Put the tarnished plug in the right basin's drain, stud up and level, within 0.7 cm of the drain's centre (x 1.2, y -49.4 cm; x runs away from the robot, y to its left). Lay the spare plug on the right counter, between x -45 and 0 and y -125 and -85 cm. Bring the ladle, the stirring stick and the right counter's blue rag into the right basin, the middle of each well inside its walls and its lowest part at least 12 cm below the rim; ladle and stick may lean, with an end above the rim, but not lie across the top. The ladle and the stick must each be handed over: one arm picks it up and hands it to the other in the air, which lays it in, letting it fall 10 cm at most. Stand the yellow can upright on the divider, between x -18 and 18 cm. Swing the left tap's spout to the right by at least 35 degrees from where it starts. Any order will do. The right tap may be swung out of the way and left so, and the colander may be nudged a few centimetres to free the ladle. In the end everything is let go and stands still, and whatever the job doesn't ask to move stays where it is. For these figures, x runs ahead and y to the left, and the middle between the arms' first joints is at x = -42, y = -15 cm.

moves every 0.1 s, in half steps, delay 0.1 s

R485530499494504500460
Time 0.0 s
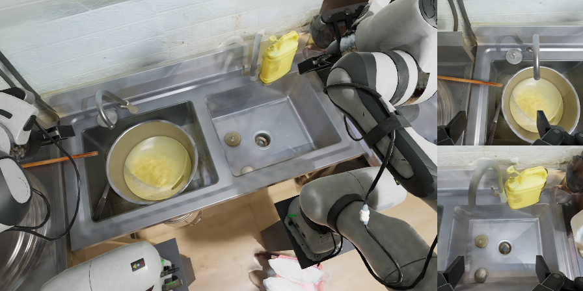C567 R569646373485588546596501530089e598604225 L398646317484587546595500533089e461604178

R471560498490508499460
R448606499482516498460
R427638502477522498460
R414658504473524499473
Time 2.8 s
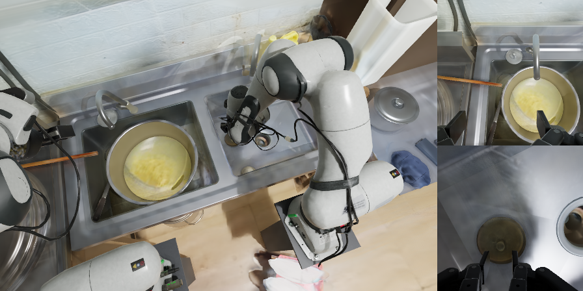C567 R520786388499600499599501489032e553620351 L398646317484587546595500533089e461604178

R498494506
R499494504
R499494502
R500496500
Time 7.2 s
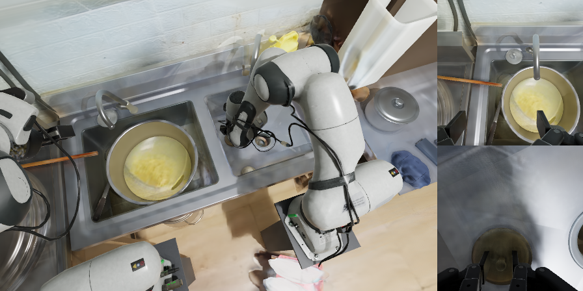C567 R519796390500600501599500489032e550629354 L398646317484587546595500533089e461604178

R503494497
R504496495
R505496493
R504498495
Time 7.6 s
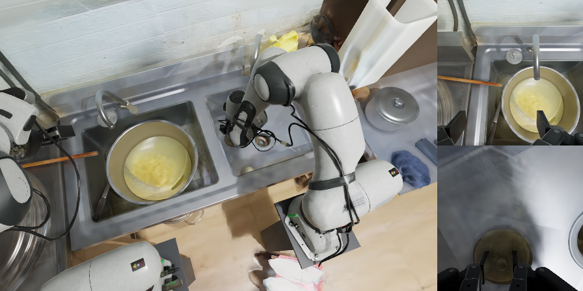C567 R519795390500600501599501489032e550629354 L398646317484587546595500533089e461604178

R503498497
hold
hold
hold
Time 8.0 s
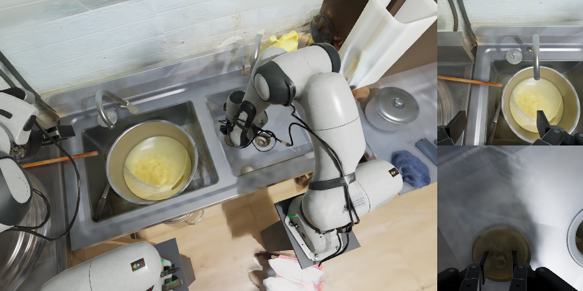C567 R520795390500600501599500489032e550628354 L398646317484587546595500533089e461604178

hold
R500502500498500499468
R500502500498500499468
R500502500498500499468
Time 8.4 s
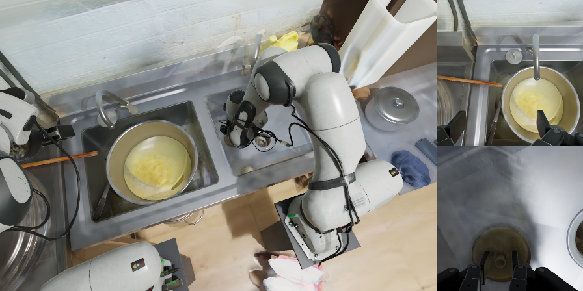C567 R520795390500600501599500489024e550628354 L398646317484587546595500533089e461604178

R500502500498500499483
R500502500500500500487
R499502502500500500487
R499502502500500500487
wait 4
R504472501500502500490
R508442501
R552438503500518500490
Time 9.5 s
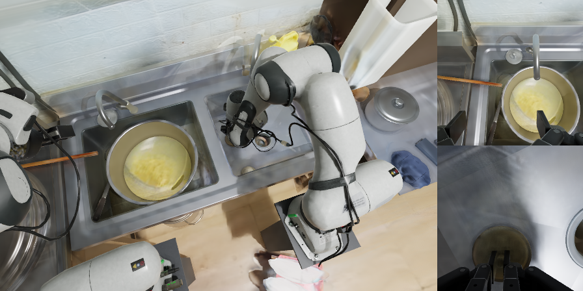C567 R520794390500600500599500489013e551627353 L398646317484587546595500533089e461604178

R596440499499530502490
R635458494499542502490
R655474493499546502490
R658486496501550503490
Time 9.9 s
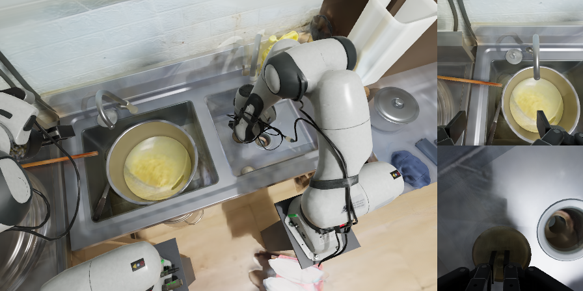C567 R533788391501600499597499476013e557621353 L398646317484587546595500533089e461604178

R651490498503550503490
R616506500505542504490
R587520501505532504490
R542534500506520502490
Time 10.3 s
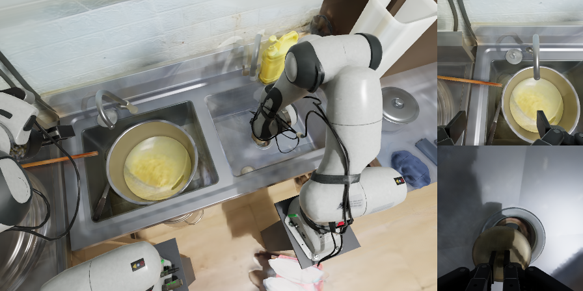C567 R556788391501600498589498454013e568619356 L398646317484587546595500533089e461604178

R513546500506512502490
R495552502506506502490
R489554507506504502490
R491542514506504502490
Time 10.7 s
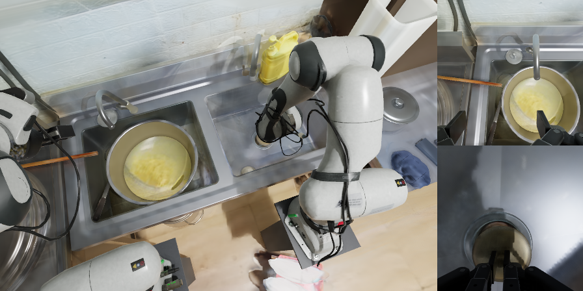C567 R560792389500600497586498449013e571622358 L398646317484587546595500533089e461604178

R492530516506504500490
R492520516506504500490
R492514516506502500490
R493512514506502500490
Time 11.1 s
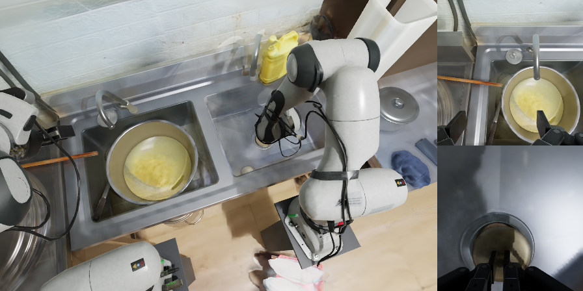C567 R560795389500600497586498449013e571625359 L398646317484587546595500533089e461604178

R493512514506502500490
R494512511506502500490
R498510506
R499508502
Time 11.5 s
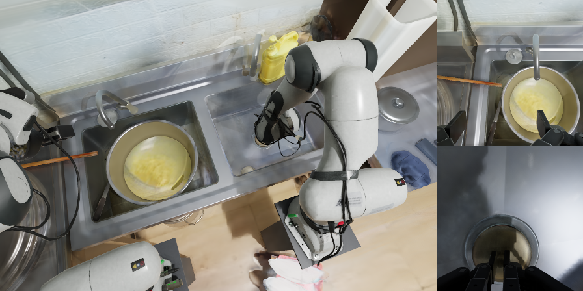C567 R559796391500600500586500449013e570626359 L398646317484587546595500533089e461604178

hold
hold
hold
hold
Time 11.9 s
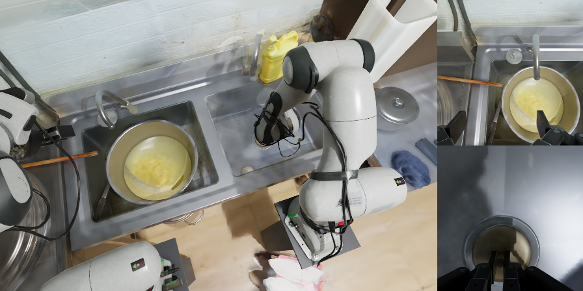C567 R559796391500600500586500449013e569627359 L398646317484587546595500533089e461604178

R501502503500502500519
R499502502500502500519
R499502502500502500519
R499502502500500500511
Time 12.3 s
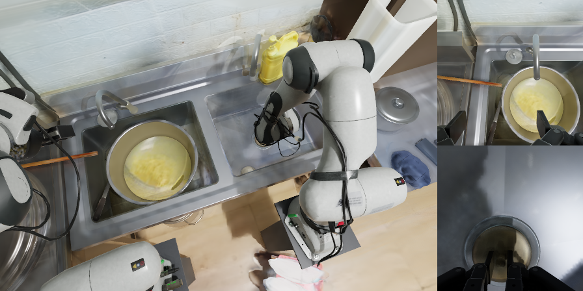C567 R559796391500600500586500448026e569627359 L398646317484587546595500533089e461604178

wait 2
R501496498
R501496498
R501496498
R501496498
R501496498
R500468494
R497440490497498501500
R481432451487490500500
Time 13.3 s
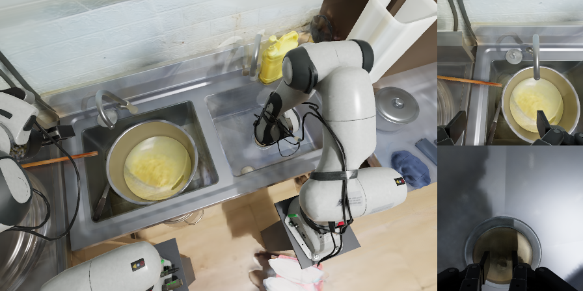C567 R559796392500600501585500448031e569627359 L398646317484587546595500533089e461604178

R464430409478482497500
R447442371470474496500
R441454354465468496500
R441464348463466496500
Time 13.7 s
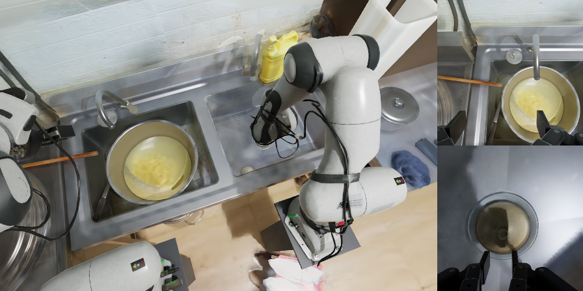C567 R553791382502600492588495453031e567620356 L398646317484587546595500533089e461604178

R446470350463466496500
R451472356465466496500
R451472360465466496500
R458472377470468496500
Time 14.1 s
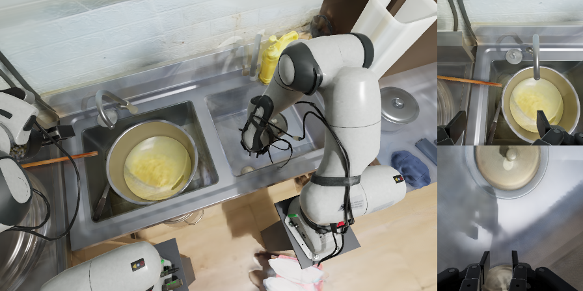C567 R543789360506596474594485468031e563617353 L398646317484587546595500533089e461604178

R464472396473472497500
R481474434484480499500
R495478465489486500500
R505480485493492502500
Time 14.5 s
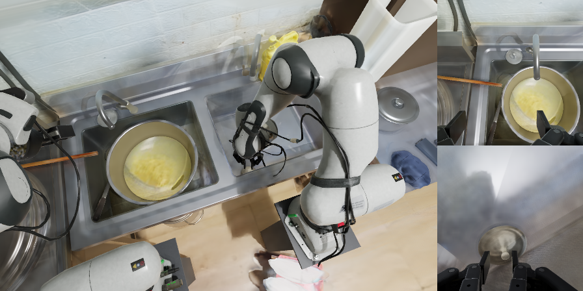C567 R537788346512593465596480480031e559617352 L398646317484587546595500533089e461604178

R510480491495494502500
R509480493495494502500
R509480493495494502500
R506482494
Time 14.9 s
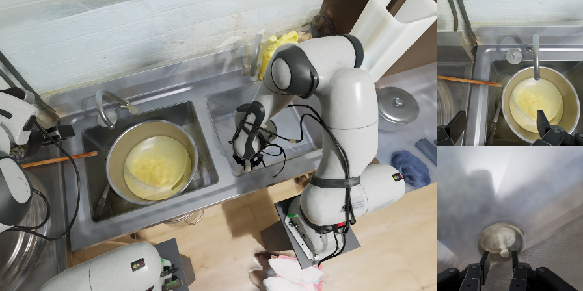C567 R537788345513592464597480483031e558617351 L398646317484587546595500533089e461604178

R503484497
R499488497
R499494497
hold
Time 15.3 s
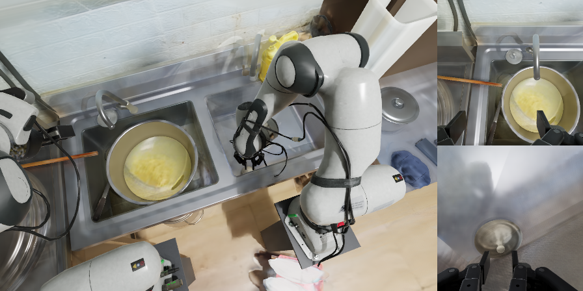C567 R538785344512592463597481485031e560615351 L398646317484587546595500533089e461604178

hold
R498504499
R497504501
R497504501
R497504501
R497504501
R497504501
R497504501
R497504501
R497504501
R497504501
R497504501
R497504501
R497504501
R499524496
R504542489
R505560485
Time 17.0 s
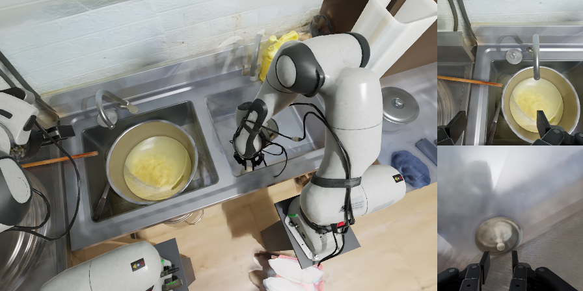C567 R538785343512592462597481485031e560615351 L398646317484587546595500533089e461604178

R508572484
R508560490
R505542498
R502524505
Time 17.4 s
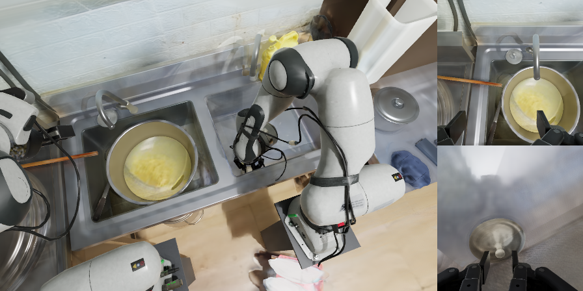C567 R538793340512591461597481485031e557621354 L398646317484587546595500533089e461604178

R503510510
R502504511
R504504508
R503502503
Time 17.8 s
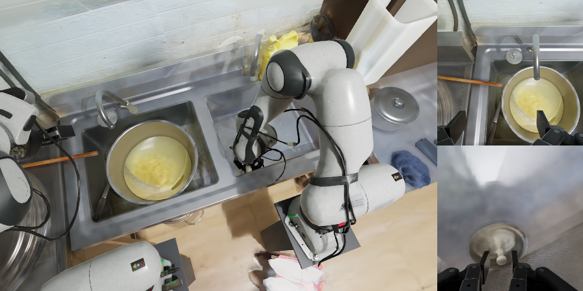C567 R538795341512592462597481485031e557623354 L398646317484587546595500533089e461604178

hold
hold
hold
hold
